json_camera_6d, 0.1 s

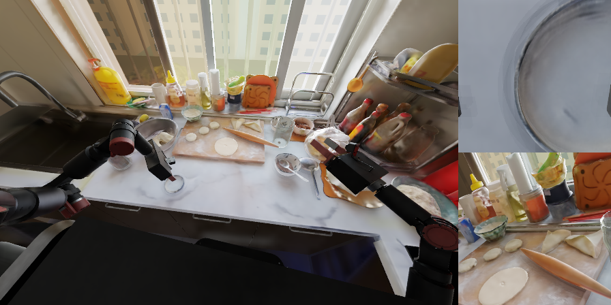R 289 -29 482, -46 -67 58, 84 -11 54, 70. L -257 92 687, 17 57 81, 49 66 -57, 56. Base. Head 12 50. Camera 625, -1 -64 -76
{"right": {"position": [0.289, -0.029, 0.482], "rotation": [0.296, -0.732, -0.614, 0.837, -0.111, 0.535], "gripper": 0.070}, "left": {"position": [-0.257, 0.092, 0.687], "rotation": [0.857, -0.488, 0.167, 0.489, 0.665, -0.565], "gripper": 0.056}, "base": [0.000, 0.000, 0.000], "head": [0.207, 0.869]}

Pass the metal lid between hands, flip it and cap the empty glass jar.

{"right": {"position": [0.290, -0.029, 0.482], "rotation": [0.296, -0.732, -0.614, 0.837, -0.111, 0.535], "gripper": 0.070}, "left": {"position": [-0.261, 0.096, 0.698], "rotation": [0.856, -0.489, 0.166, 0.489, 0.665, -0.565], "gripper": 0.045}, "base": [0.000, 0.000, 0.000], "head": [0.207, 0.868]}
